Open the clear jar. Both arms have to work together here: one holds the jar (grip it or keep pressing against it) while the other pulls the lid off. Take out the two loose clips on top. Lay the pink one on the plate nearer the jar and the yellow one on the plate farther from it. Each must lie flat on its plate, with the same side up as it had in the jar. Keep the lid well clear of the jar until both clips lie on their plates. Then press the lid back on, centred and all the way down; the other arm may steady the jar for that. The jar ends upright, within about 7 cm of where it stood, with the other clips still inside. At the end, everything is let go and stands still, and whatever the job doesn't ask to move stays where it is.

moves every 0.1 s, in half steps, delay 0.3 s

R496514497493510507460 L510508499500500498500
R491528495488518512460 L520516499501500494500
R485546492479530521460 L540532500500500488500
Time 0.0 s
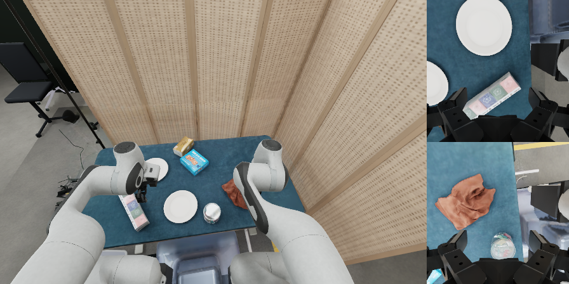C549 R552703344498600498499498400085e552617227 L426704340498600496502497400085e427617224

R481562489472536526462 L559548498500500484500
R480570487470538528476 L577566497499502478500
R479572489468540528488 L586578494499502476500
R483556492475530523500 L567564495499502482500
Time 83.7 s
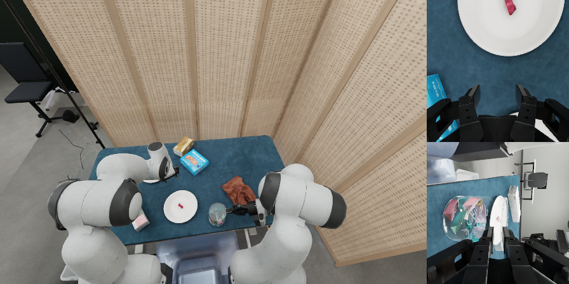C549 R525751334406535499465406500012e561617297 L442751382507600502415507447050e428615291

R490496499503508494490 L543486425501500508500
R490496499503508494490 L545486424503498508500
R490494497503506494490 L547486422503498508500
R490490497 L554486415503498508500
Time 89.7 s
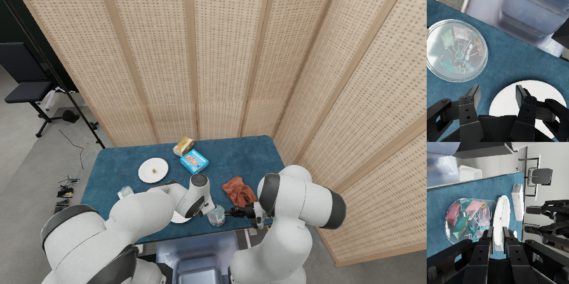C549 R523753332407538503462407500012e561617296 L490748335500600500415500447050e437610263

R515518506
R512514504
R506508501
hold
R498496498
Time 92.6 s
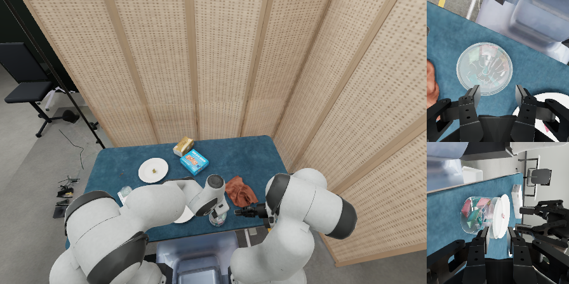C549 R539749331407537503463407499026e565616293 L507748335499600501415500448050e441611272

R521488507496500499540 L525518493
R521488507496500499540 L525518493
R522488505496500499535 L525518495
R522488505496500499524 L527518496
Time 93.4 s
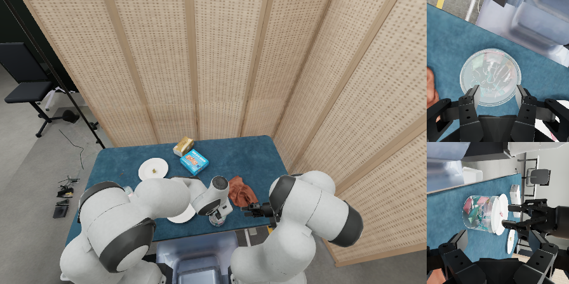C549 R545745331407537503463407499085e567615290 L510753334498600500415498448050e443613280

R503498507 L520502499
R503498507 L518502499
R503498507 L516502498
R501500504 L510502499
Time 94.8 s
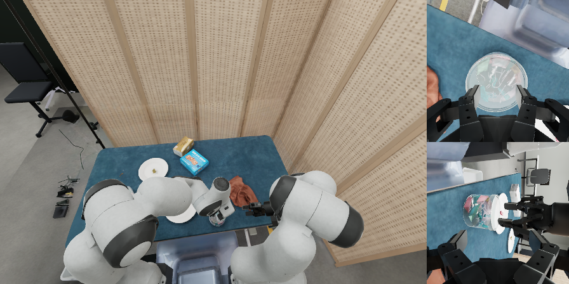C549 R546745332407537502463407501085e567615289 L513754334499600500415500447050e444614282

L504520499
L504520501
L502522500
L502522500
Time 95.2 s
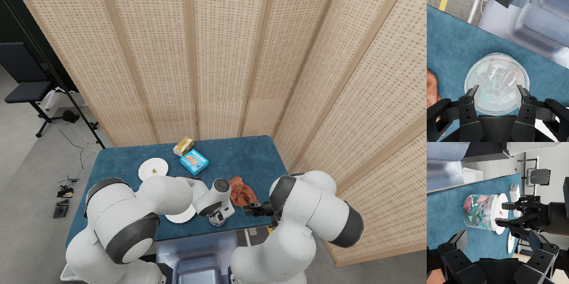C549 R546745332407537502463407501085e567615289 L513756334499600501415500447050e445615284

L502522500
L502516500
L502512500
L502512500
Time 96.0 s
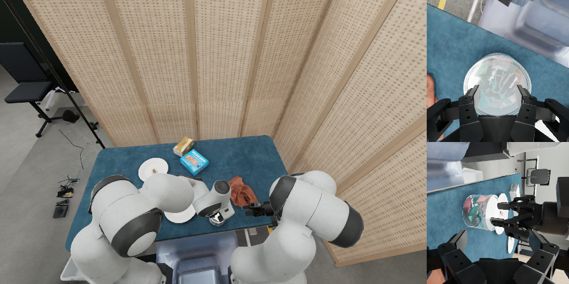C549 R546745332407537502463407501085e567615289 L514759334499600501415500447050e446616286

L502512498
L502512498
L502512500
L502512500
L502512500
L502512498
L500494498
L500476498
L484438498
L464402495
L423380489498502500535
L383370485502502502535
L392402481504502503534
L392426475504502503521
L405448470502502502507
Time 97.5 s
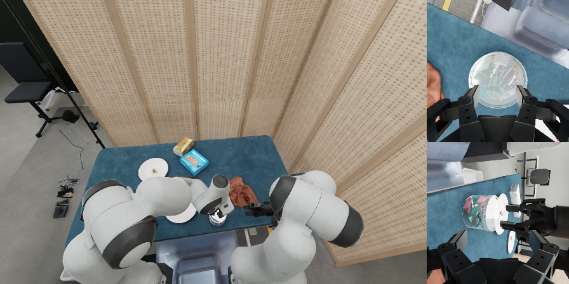C549 R546745332407537502463407501085e567615290 L512751335501600498415500447058e443613279

L417460470
L427466474
L439468473
L453474473
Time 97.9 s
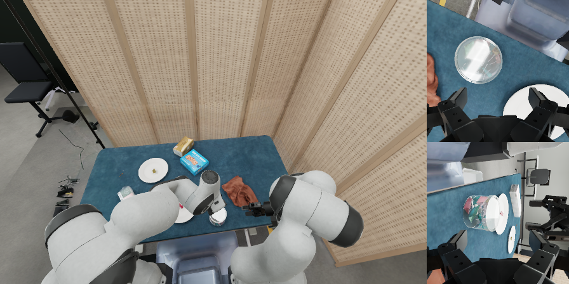C549 R546745332407537502463407501085e567615290 L500740335499600501415500447085e438610262

L460476472
L464478471
L466478471
L466478471
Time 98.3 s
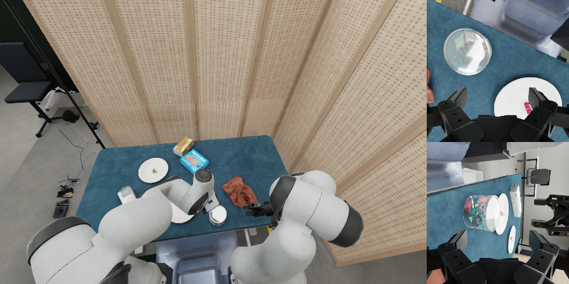C549 R546745332407537502463407501085e567615290 L493737335498600501415499447085e435609256

L466478471
L468478471
L472480470
L478484471
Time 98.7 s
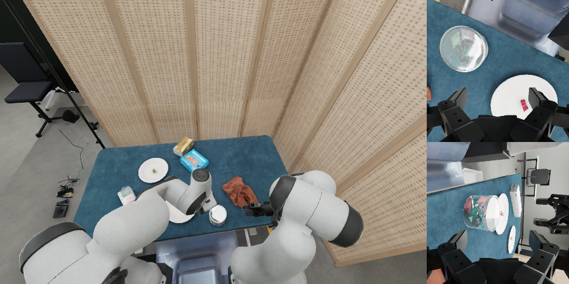C549 R546745332407537502463407501085e567615290 L490736335498600501415499447085e434609253

L482486469
L486488470
L486488470
L488488472
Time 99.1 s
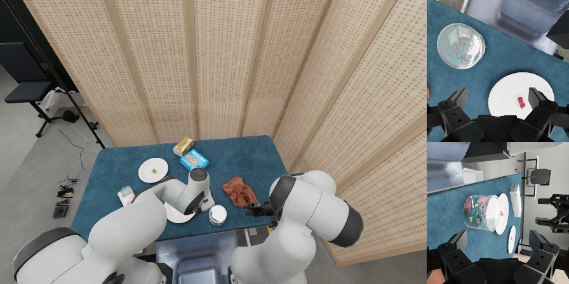C549 R546745332407537502463407501085e567615290 L488735335498600502415499447085e433610251

L489488476
L492486485
L497488493
L500490500
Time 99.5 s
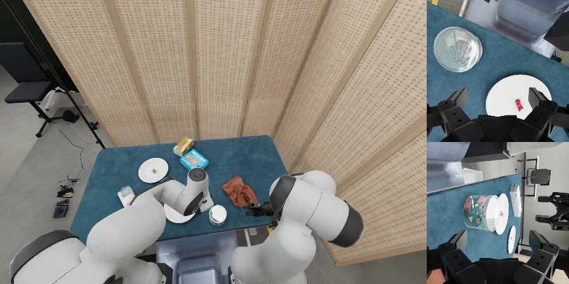C549 R546745332407537502463407501085e567615290 L487735333498600499415498447085e433610249

L504496503
L506502503
L506504503
L506506503
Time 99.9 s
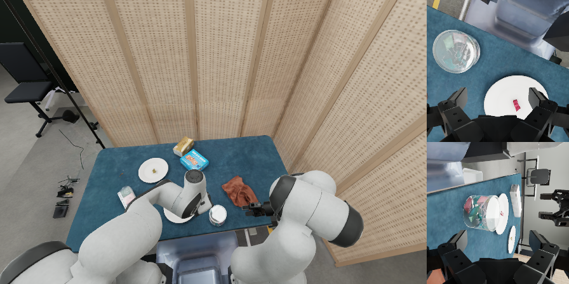C549 R546745332407537502463407501085e567615290 L486733331500600500415500448085e432610245

L506506503
L506506503
L506506503
L504504503
L504504503
L503504505
L503502505
L503500507
L503498507
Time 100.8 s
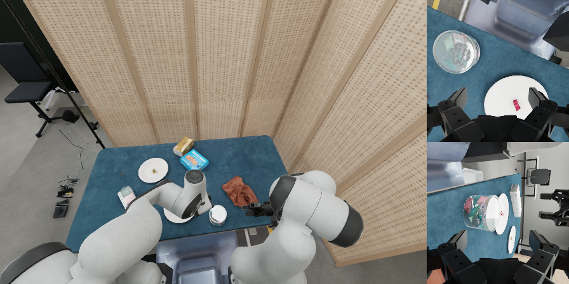C549 R546745332407537502463407501085e567615290 L486733331499600500415499448085e432610245

L503498507
L501498504
L499500504
hold
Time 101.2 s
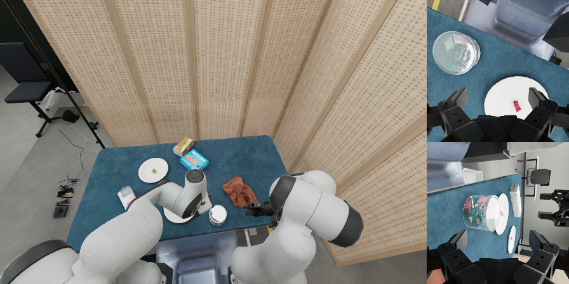C549 R546745332407537502463407501085e567615290 L487734331500600500415499448085e432610245

hold
hold
hold
hold
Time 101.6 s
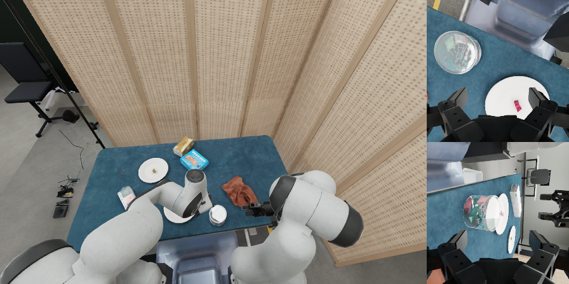C549 R546745332407537502463407501085e567615290 L487733331500600500415500448085e432610246

hold
hold
hold
hold
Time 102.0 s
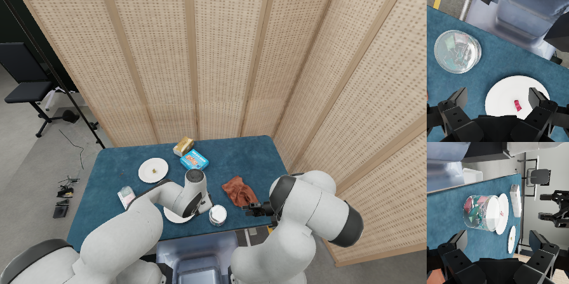C549 R546745332407537502463407501085e567615290 L487733332500600500415500448085e432610246

hold
hold
hold
hold
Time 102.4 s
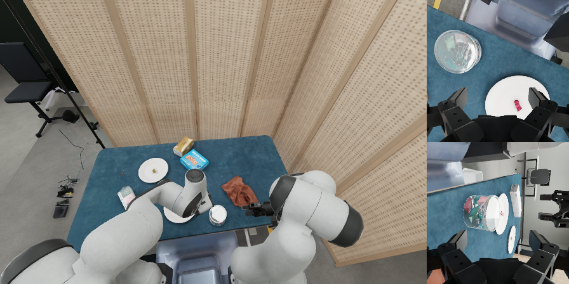C549 R546745332407537502463407501085e567615290 L487733332500600500415500448085e432610246

done
